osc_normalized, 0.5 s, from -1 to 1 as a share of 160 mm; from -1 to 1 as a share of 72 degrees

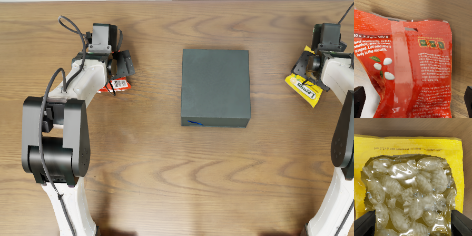R 486 -342 31, 37 -25 -89, -57 -82 0, 63. L 495 242 44, 44 13 -89, 31 -95 1, 90. Camera 37 30 917, 33 2 -94, 0 -100 -2

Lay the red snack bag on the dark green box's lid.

[0.002, 0.000, 0.001, -0.002, 0.002, 0.000, -0.41, 0.006, 0.000, 0.009, 0.000, -0.004, -0.004, -1.00]
